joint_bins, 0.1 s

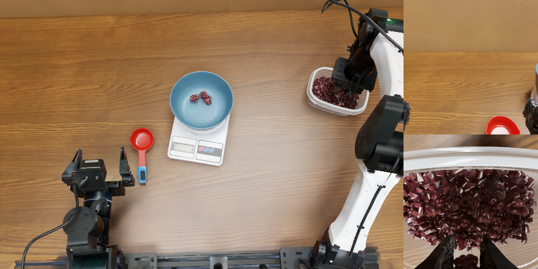R joints -13 133 116 -76 -1 10, 436 -351 84, -1 1 -100, -37 -93 -1, 17. L joints 3 2 1 -5 2 1, 245 256 186, 99 2 -11, 2 -100 -1, 94. Camera 26 31 913, 33 0 -94, -3 -100 -1

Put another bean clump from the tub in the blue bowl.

128 129 137 119 128 128 30 128 128 128 128 128 128 255
